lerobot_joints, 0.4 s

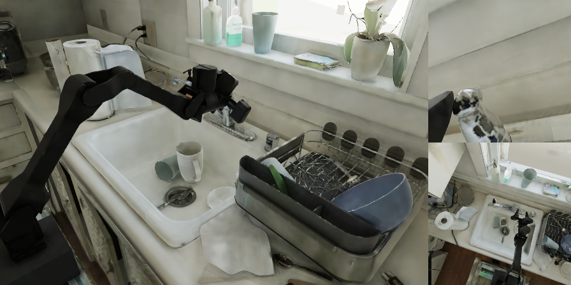R joints -2 132 95 27 -13 21, 661 22 172, 96 21 -17, 13 -91 -39, 86. Camera 21 -590 533, 57 63 -52, 75 -67 0
{"j1.pos": -1.6, "j2.pos": 131.7, "j3.pos": 94.7, "j4.pos": 27.3, "j5.pos": -13.4, "j6.pos": 20.8, "grip.pos": 100}

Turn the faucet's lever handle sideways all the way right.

{"j1.pos": -3.0, "j2.pos": 133.7, "j3.pos": 97.3, "j4.pos": 27.5, "j5.pos": -15.8, "j6.pos": 17.9, "grip.pos": 100}
